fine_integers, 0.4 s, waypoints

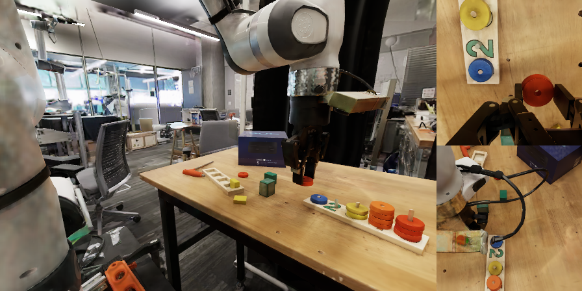R 464 -105 97, 2 1 -100, -100 7 -2, 36. Camera 64 -299 254, 62 75 -21, 77 -64 -2
46432,-10509,9662,-21240,22852,-136,3551

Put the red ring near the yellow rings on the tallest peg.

50922,-24592,10146,-21464,22928,21,0
